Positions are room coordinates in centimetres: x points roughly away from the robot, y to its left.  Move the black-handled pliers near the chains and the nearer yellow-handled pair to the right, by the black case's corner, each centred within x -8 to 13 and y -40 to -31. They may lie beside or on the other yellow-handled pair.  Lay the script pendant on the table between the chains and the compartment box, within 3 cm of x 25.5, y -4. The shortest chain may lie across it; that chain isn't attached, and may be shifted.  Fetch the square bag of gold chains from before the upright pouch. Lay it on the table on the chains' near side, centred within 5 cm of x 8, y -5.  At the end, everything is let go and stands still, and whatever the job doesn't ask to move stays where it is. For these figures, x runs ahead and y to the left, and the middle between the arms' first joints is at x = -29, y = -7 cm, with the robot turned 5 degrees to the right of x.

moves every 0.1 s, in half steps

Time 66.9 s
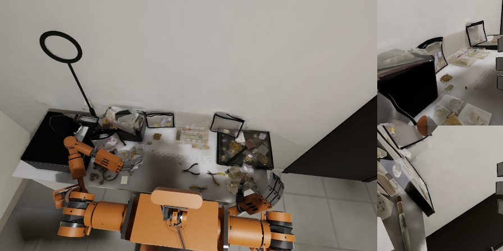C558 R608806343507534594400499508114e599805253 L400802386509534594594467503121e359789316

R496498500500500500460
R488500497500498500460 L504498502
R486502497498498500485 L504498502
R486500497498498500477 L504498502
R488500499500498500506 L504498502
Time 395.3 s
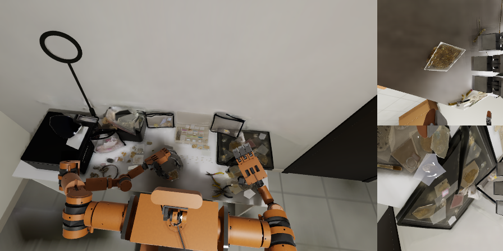C558 R597809363528595514454526415113e610792224 L482821355536563432534559573075e348771325

L494502501
L496502500500498500500
L496502500
L494502501
L494502501500498502500
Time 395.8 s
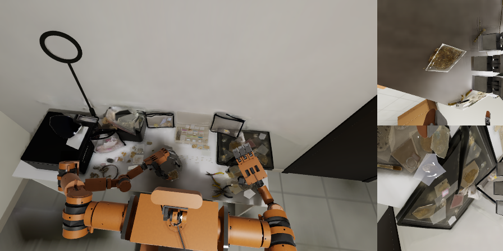C558 R597809363528595514454526415113e610792224 L481821355537563432533559573075e347771324

L494502499
L494502499
L496502500500498500500
L496504500
L496504500
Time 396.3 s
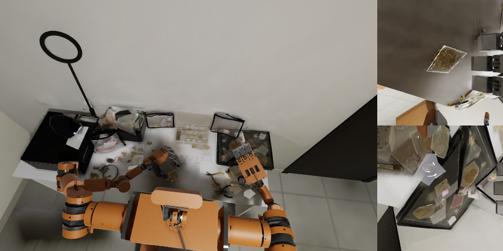C558 R597809363528595514454526415113e610792224 L480821355538563432532559574075e346771323

hold
hold
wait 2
L500496502
L500492504
L500490502
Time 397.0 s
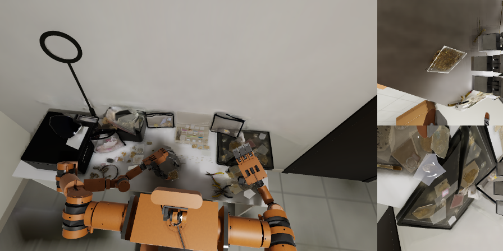C558 R597809363528595514454526415113e610792224 L479820355538563432532560574075e345770323

L502486502
L502486500
L502486498
L502492500
hold
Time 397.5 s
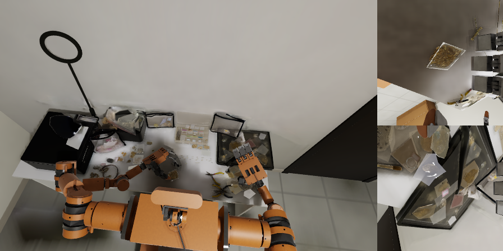C558 R597809363528595514454526415113e610792224 L480818355537563432532560573075e345769323

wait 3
L500500498
L502502496
L502502496
L502502496
L502502496
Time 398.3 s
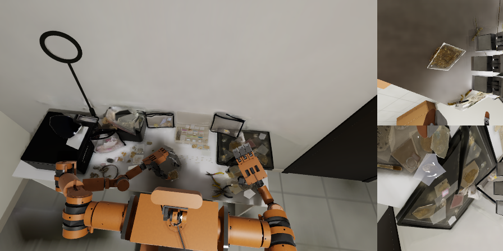C558 R597809363528595514454526415113e610792224 L479819355537563432531560574075e345769323

L502502496
L502502496
L502502496
L502502496
L502504498
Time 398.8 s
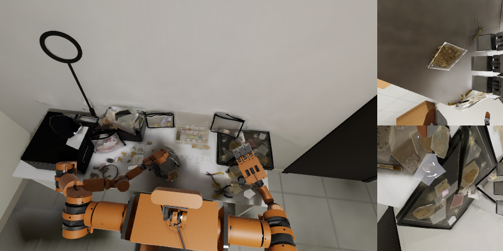C558 R597809363528595514454526415113e610792224 L480819354538563432531560574075e345770323

L500504500
L500504500
L500504500e503494510
L500504500e503494510
L500500500
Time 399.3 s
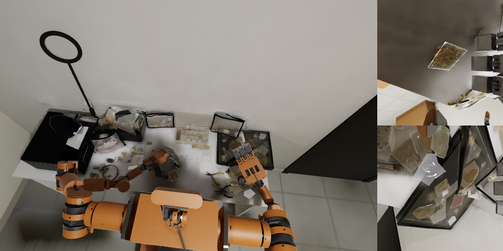C558 R597809363528595514454526415113e610792224 L480819354538563432532560574075e346770324

L500500500
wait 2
L500508500
L500514500
L493510495
L487506489500498500500
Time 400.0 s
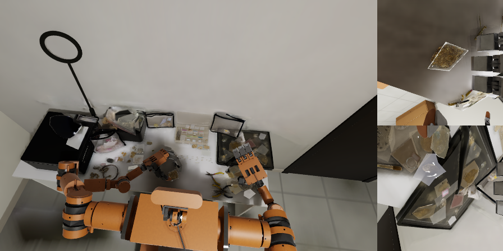C558 R597809363528595514454526415113e610792224 L480820354539563433532559574075e346770324

L487504491
L489502491500498500500
L489502491500496502500
L489502491
L489502491500496500500
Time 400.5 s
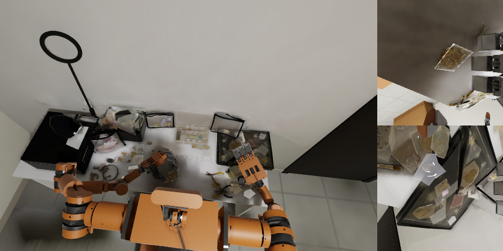C558 R597809363528595514454526415113e610792224 L477821352540563434530559575075e343770321

L489502493
L489502493500498500500
L491502495500498500500
L493502495500496500500
L493502495e496492504
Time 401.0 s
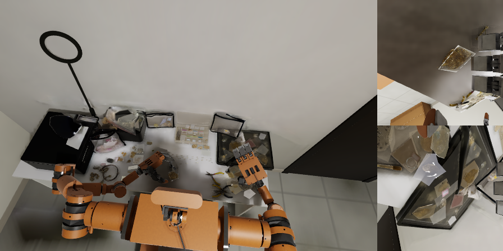C558 R597809363528595514454526415113e610792224 L475821350542563435528559576075e342769320

L493502495e497490508
L494502497498498500500
L494500499
L496502496500498500500
L496502496
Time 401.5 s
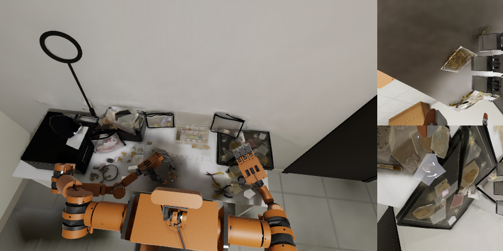C558 R597809363528595514454526415113e610792224 L474821349543563435527559576075e341768320

L496502496
L496502498500498502500
L496502498
L496502496500498500500
L496500496
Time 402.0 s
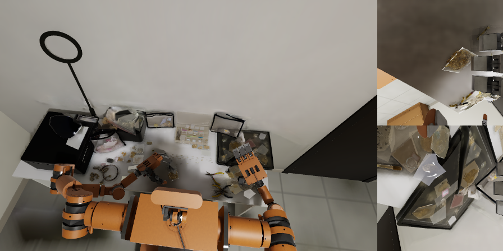C558 R597809363528595514454526415113e610792224 L473821349544563436525559576075e340768319

L496502496500498500500e501492510
L496502496e501492510
L496500498
L496502498500498500500
hold
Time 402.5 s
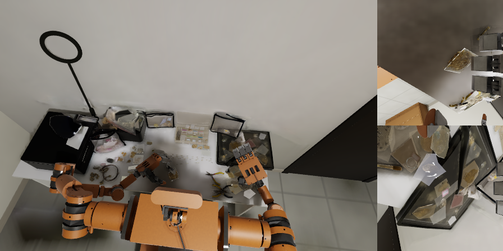C558 R597809363528595514454526415113e610792224 L472821348545563437525559577075e340767320

hold
hold
hold
L491502507500492502500
L483502514500486502500
L481502516498484500500
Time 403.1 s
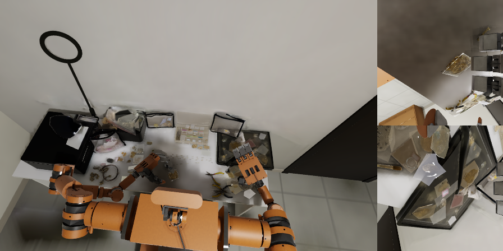C558 R597809363528595514454526415113e610792224 L470821350549563440519559578075e339767318

L479502516500482500500
L480504518500482500500
L480504518498482500500
L481502516500480500500
L481502514500480500500e504506498
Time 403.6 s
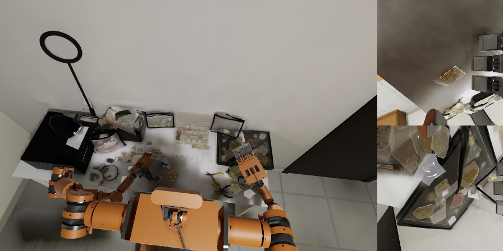C558 R597809363528595514454526415113e610792224 L464821355559563449506559580075e339769314

L481504514498480500500e506506501
L481502514500478500500
L479504514500476502500
L479504514498478502500
L479504516498478500500
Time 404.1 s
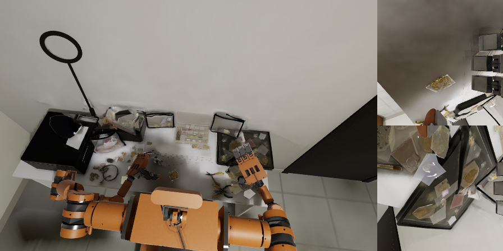C558 R597809363528595514454526415113e610792224 L460821358568562461490560579075e340773312

L480506518500478502500
L480506518500480502500e513512505
L478506518500484502500e511506509
L485504516500490502500
L500500500500500500500
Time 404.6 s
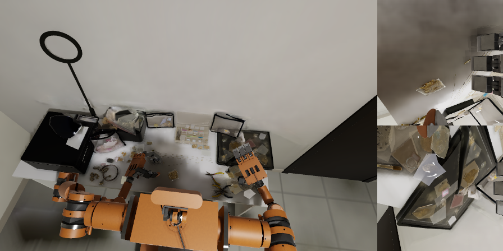C558 R597809363528595514454526415113e610792224 L457820362572562469482560578075e342775310

L500500500500500500500
L493504507
L494504503
L498504500
L498504502
L498496500
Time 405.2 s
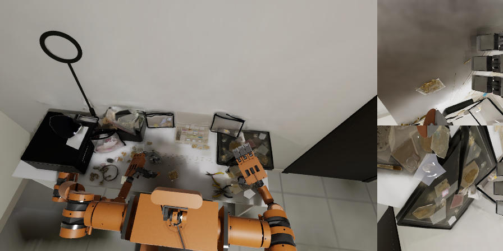C558 R597809363528595514454526415113e610792224 L457820361573561469482560578075e342775311

L498488500
L502484500
L508482499500502500500
L514486499500506500500e503490526
L518492498500506502500e507490529
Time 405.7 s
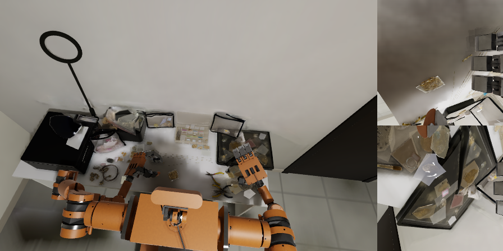C558 R597809363528595514454526415113e610792224 L458817361571563468482560578075e342773313

L516494500500506502500
L514494499
L512496499500504500500
L514498499500504500500
L514500499500504500500e508494523
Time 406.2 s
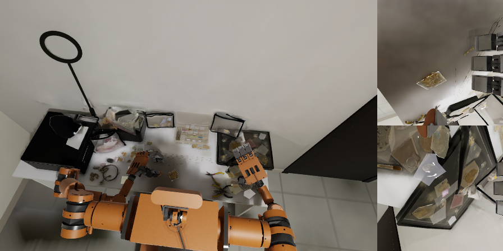C558 R597809363528595514454526415113e610792224 L462817361569563465485560579075e343773316

L512500499500504500500e509492525
L510498501500504502500
L510498499
L510498497500504500500
L506500499
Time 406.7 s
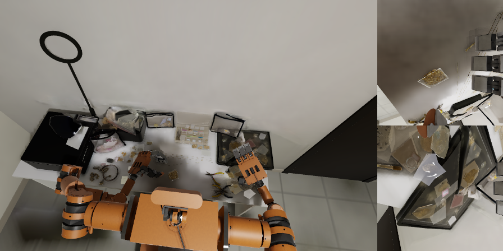C558 R597809363528595514454526415113e610792224 L464816361567564463487560579075e345772320

L504500500e508494519
L506500499e510494521
L508498501500502500500
L506500501
L504500500
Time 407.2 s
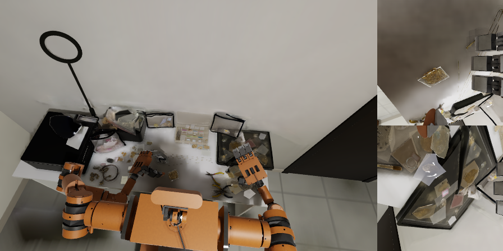C558 R597809363528595514454526415113e610792224 L466816361567564462488560579075e346771323

L504500500500502500500
L506500499e506492518
L504500500e508492519
L506500501500502500500
L506500499
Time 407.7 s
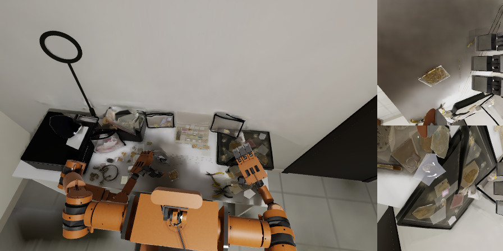C558 R597809363528595514454526415113e610792224 L467817360566564461489560579075e348770326

hold
L502500500
L504502500500502500500
L504502500e508492517
L504502500e510492519
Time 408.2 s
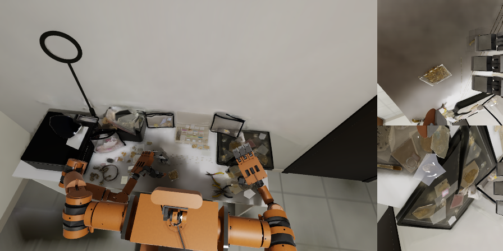C558 R597809363528595514454526415113e610792224 L468817360565564460490560579075e349770327

hold
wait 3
L502500502
L502502502
L504502502
L504502502
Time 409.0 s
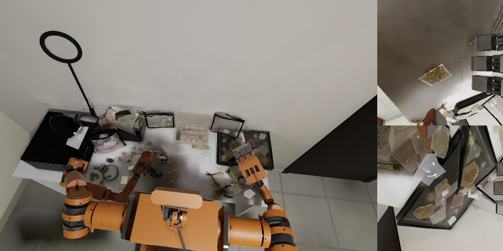C558 R597809363528595514454526415113e610792224 L469818360565564460490560579075e350770329

L504504502e507494513
L504504502e510494515
L504502504
L504502502
hold
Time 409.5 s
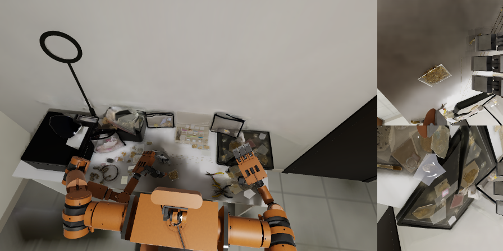C558 R597809363528595514454526415113e610792224 L470818361565564460490560579075e352770330

L502502502
L502502504
L502502504e507494513
L502502504e510492515
L502502504
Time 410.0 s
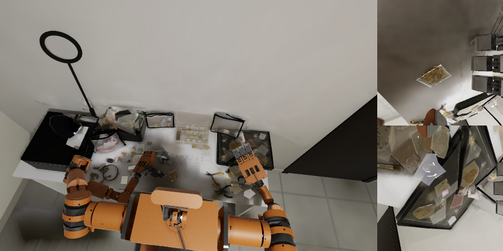C558 R597809363528595514454526415113e610792224 L470819361565564460490560579075e353769332

L504504504
L502502502
L502502502
L502504502
L502504504
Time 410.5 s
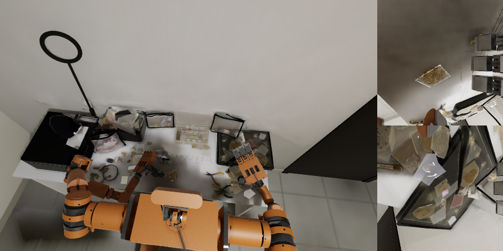C558 R597809363528595514454526415113e610792224 L471819362566563460490560579075e354770332

L500500500
L500500500
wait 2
L500508500
L500514500
L490508499500498500500
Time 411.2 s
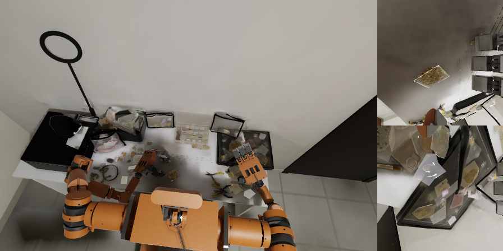C558 R597809363528595514454526415113e610792224 L471820362567563460491560580075e354770332

L477506494500496500500
L472504497500494500500
L472504499500492502500
L474504501500490502500
L500500500500500500500
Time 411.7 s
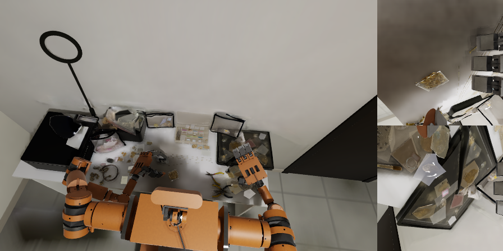C558 R597809363528595514454526415113e610792224 L466820362569563463487560579075e352771330

L500500500500500500500
L496502500
hold
hold
hold
L500492500
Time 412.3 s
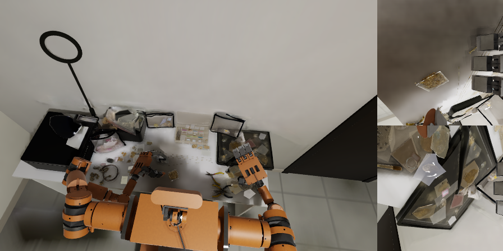C558 R597809363528595514454526415113e610792224 L466820362569563464487560579075e351770330

L500482500
L493484495500512500500
L489488493500522500500
L489492495500520500500
L489494495500520500500
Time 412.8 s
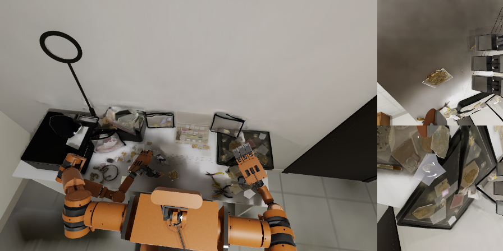C558 R597809363528595514454526415113e610792224 L464818360563563454497561579075e346762332

L489496493502522500500
L487496495502520502500e488458519
L494498499500510502500e498472518
L494496501500510500500
L494496497500516498500
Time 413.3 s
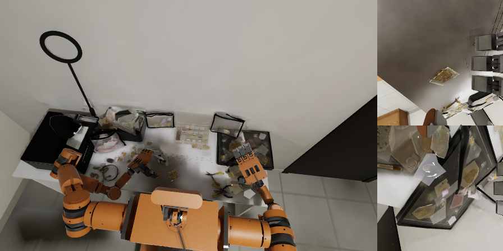C558 R597809363528595514454526415113e610792224 L462817359556563446509561579075e343754335

L492498499502518500500
L492498499502514502500
L494498499502508502500
L496498500500508500500
L496498500500512500500
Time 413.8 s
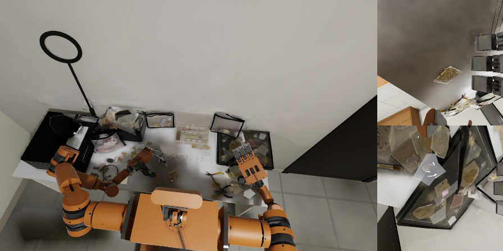C558 R597809363528595514454526415113e610792224 L460817358549563440517560578075e341749337

L494498501500512500500
L494498499500510500500
L496500498500508500500
L496498500500508500500
L496498500502508500500
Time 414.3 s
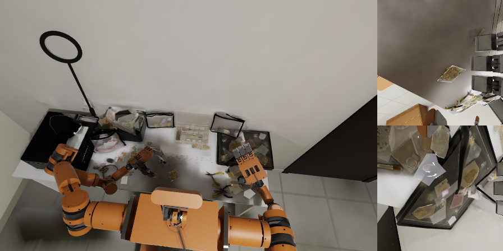C558 R597809363528595514454526415113e610792224 L459816358544563436524560576075e341746338

L496498500502508500500
L496500498500508500500
L496498500500508500500e493498493
L496498500500510500500e491500491
L496500500500510500500
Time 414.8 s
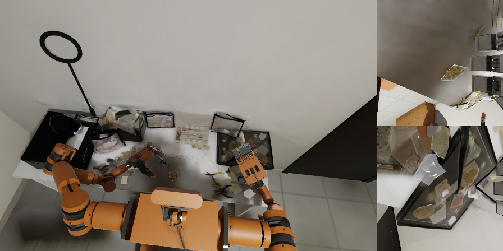C558 R597809363528595514454526415113e610792224 L457816358539563433530560574075e340744337

L496500500500510500500
L496500500500510500500
hold
Le493506489
Le491506487
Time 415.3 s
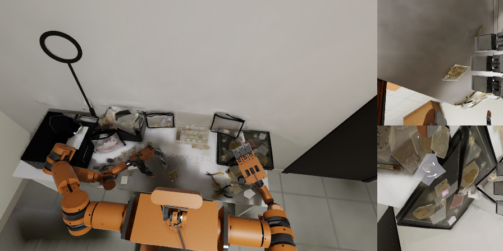C558 R597809363528595514454526415113e610792224 L457816358535564431534560573075e340744338

hold
hold
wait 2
L500500502
L498502504
L501502506
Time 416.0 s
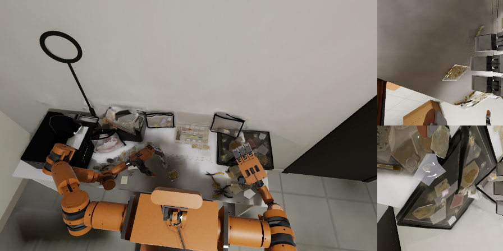C558 R597809363528595514454526415113e610792224 L457816359535564431534560573075e339744337

L501502506e495510488
L500502504e493510487
L498504502
L500504504
L501502506
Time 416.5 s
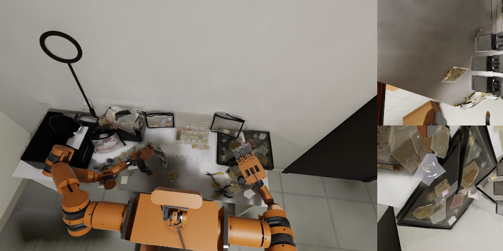C558 R597809363528595514454526415113e610792224 L456817360535564431534560573075e339746336

L500502504
L502502504
L502504504
L502504504e497510492
L500502504e497510490
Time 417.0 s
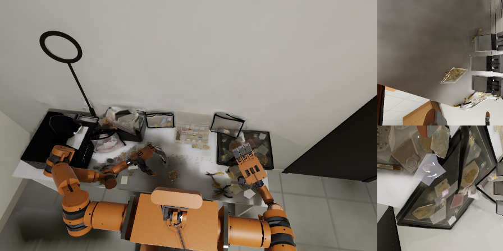C558 R597809363528595514454526415113e610792224 L457818361535564431534560573075e339747336

L500502504
L502504502
L504504502
L504504502
L502504502
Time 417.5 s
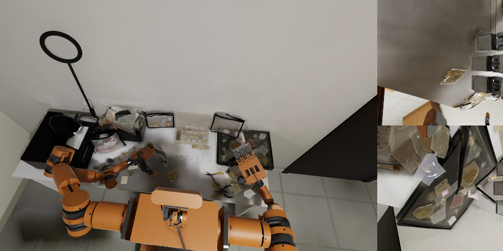C558 R597809363528595514454526415113e610792224 L458818361535563431534560573075e339748335

L502502502
L504502502
L504502502
L502504502
L502504504
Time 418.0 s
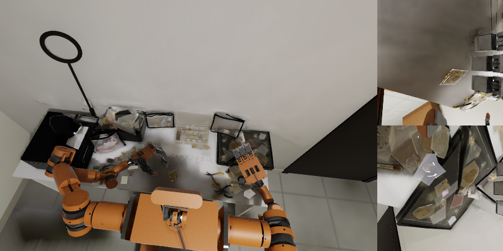C558 R597809363528595514454526415113e610792224 L458819361535563431534560572075e340748336

L504504502
L504502502
L504502502
L502504502
L502504502
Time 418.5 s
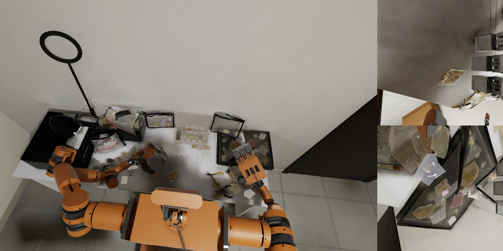C558 R597809363528595514454526415113e610792224 L460819362535563431534560572075e341749336

L500500500
L500500500
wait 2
L500496502
L502490502
L504492502
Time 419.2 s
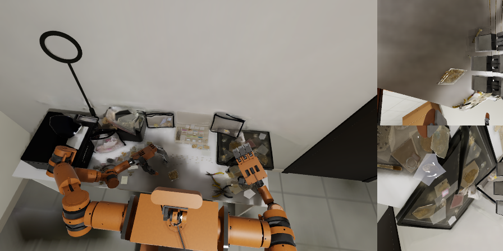C558 R597809363528595514454526415113e610792224 L460819362535563431534560572075e341749336

L504496504
L502506502
L500512500
L500512502
L500512500
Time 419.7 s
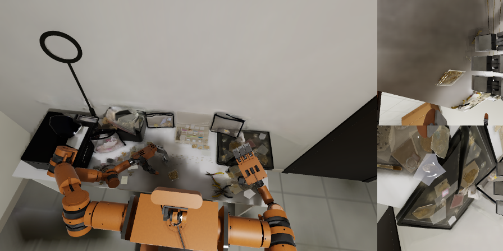C558 R597809363528595514454526415113e610792224 L460820363536563431534560573075e341750336

L490506497
L479504494
L477502494
L477502494
L485502495
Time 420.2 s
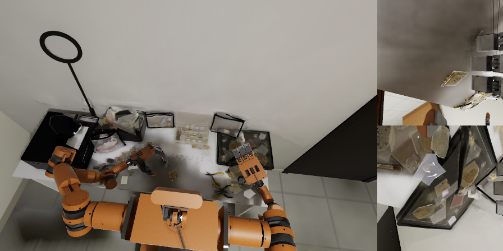C558 R597809363528595514454526415113e610792224 L456820361536563431535559573075e340749335

L488502497
L483502496
L483502496
L486502497
L486502497
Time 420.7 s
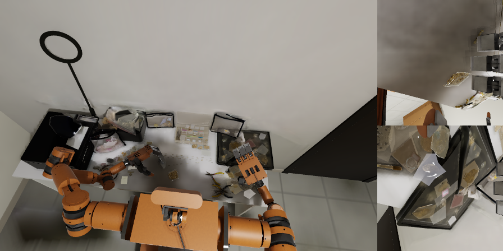C558 R597809363528595514454526415113e610792224 L453820360536563431535559573075e338748334

L486502497
L488502497
L490502497
L490502497
L492502497
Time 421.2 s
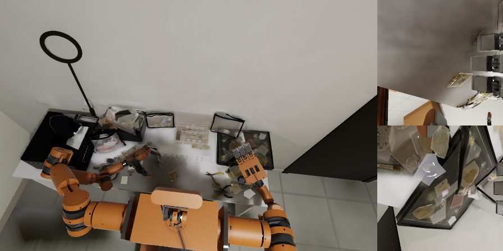C558 R597809363528595514454526415113e610792224 L450820359536563431535559573075e337747333

L492502499
L492502499
L492502499
L496502498
L496502498
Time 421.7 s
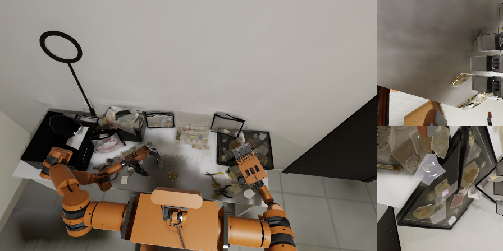C558 R597809363528595514454526415113e610792224 L449820359536563431535559573075e336746333

L494502499
L494502499
L496502498
L496502498
L494502499
